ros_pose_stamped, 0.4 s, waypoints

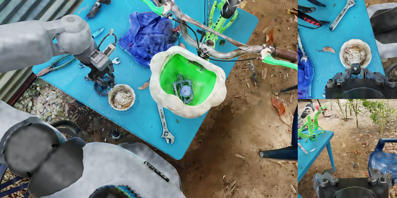R 293 -450 314, 75 32 -58, 38 -93 -2, 90. L 260 313 130, -1 -26 -97, -100 8 -1, 25. Camera 114 22 1036, 20 15 -97, 61 -80 0
right_pose: {position: {x: 0.2932, y: -0.4496, z: 0.3142}, orientation: {x: -0.872, y: -0.166, z: -0.450, w: 0.099}}
right_gripper: {position: 0.0898}
left_pose: {position: {x: 0.2601, y: 0.3128, z: 0.1299}, orientation: {x: 0.670, y: -0.731, z: 0.094, w: 0.091}}
left_gripper: {position: 0.0248}

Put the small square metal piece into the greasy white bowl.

left_pose: {position: {x: 0.2575, y: 0.2705, z: 0.0311}, orientation: {x: 0.670, y: -0.730, z: 0.092, w: 0.100}}
left_gripper: {position: 0.0140}
